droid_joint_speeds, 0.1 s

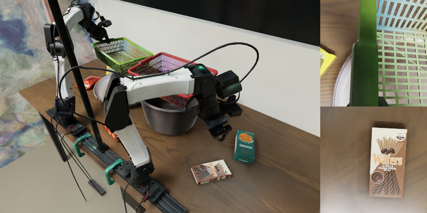R joints -35 75 77 -71 -1 -1, 231 -411 241, 30 -20 -93, -56 -83 0, 88. L joints 30 111 120 -72 31 27, 430 408 290, 60 -22 -77, -11 -98 19, 10. Camera -283 -571 759, 60 48 -64, 63 -77 1

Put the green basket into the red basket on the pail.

[0.00, 0.00, 0.00, 0.00, 0.00, 0.00, 0.00, -0.31, -0.05, 0.61, -0.14, -0.31, -0.63, 1.00]
